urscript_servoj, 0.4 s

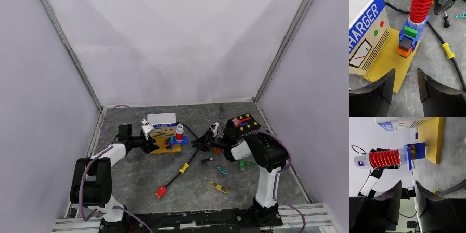R joints 14 116 41 59 -51 80, 359 -57 101, 39 91 -15, -9 -12 -99, 27. L joints -3 93 50 -3 55 35, 362 159 113, 36 -84 -40, -90 -43 9, 46. Camera -123 67 893, 65 -2 -76, -5 -100 -2
servoj([0.2436, 2.0303, 0.7238, 1.0368, -0.8982, 1.3893]) # right
rq_move(177) # right
servoj([-0.0521, 1.6252, 0.8733, -0.0539, 0.9546, 0.6036]) # left
rq_move(119) # left

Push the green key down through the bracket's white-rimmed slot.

servoj([0.2010, 1.4650, 0.4958, 0.5350, -0.5256, 1.0835]) # right
rq_move(152) # right
servoj([-0.0660, 1.4412, 0.5809, 0.4131, 0.5035, 0.2293]) # left
rq_move(120) # left
